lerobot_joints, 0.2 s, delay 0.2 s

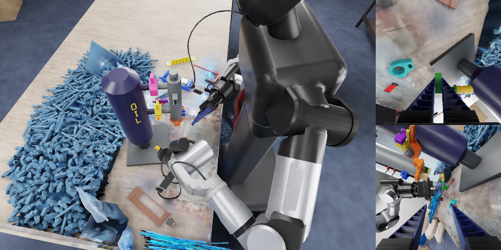R joints 16 -46 49 -115 -19 -24 -36, 222 -15 142, 70 71 -4, 28 -32 -90, 56. L joints -24 59 -36 -124 53 62 -28, 340 129 92, 31 -36 -88, 82 -37 44, 16. Camera 278 469 887, -3 -53 -85, -100 5 0
{"right_j1.pos": 16.3, "right_j2.pos": -45.9, "right_j3.pos": 49.3, "right_j4.pos": -115.3, "right_j5.pos": -19.1, "right_j6.pos": -24.1, "right_j7.pos": -35.9, "right_grip.pos": 54, "left_j1.pos": -24.0, "left_j2.pos": 59.3, "left_j3.pos": -35.6, "left_j4.pos": -123.8, "left_j5.pos": 53.2, "left_j6.pos": 62.1, "left_j7.pos": -27.9, "left_grip.pos": 15}

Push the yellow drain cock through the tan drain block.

{"right_j1.pos": 16.3, "right_j2.pos": -46.0, "right_j3.pos": 49.3, "right_j4.pos": -115.3, "right_j5.pos": -19.1, "right_j6.pos": -24.1, "right_j7.pos": -35.9, "right_grip.pos": 55, "left_j1.pos": -11.1, "left_j2.pos": 56.0, "left_j3.pos": -29.3, "left_j4.pos": -130.4, "left_j5.pos": 51.3, "left_j6.pos": 54.6, "left_j7.pos": -37.2, "left_grip.pos": 0}
